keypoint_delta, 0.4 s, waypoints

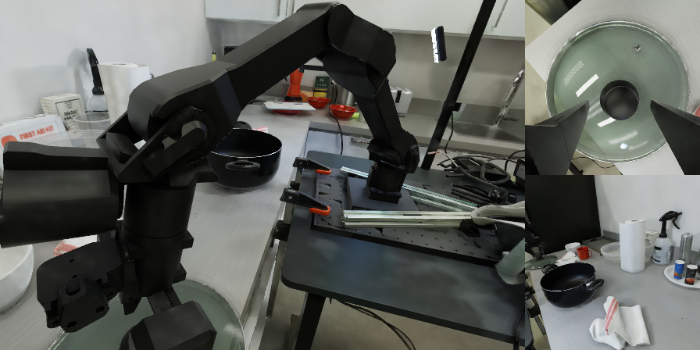R -115 295 172, -19 97 -15, -62 0 78, 72. Camera 368, 3 46 89, 100 -7 0

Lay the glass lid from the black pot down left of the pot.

R513435512503499495497500502
